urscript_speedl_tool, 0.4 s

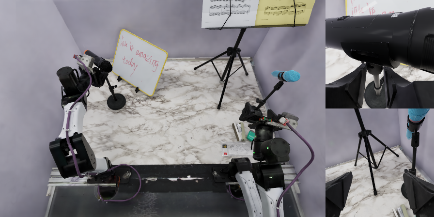R 371 626 357, 25 -17 95, 96 20 -21, 85. L -292 678 589, 43 15 89, 90 -1 -44, 27. Camera 949, -1 87 50, 100 1 0

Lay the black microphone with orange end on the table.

speedl(in_tool([-0.006, -0.066, 0.001, 0.17, 0.12, -0.07]), a=5) # right
rq_move(28) # right
speedl(in_tool([0.069, 0.010, -0.001, 0.02, 0.08, 0.08]), a=5) # left
rq_move(255) # left
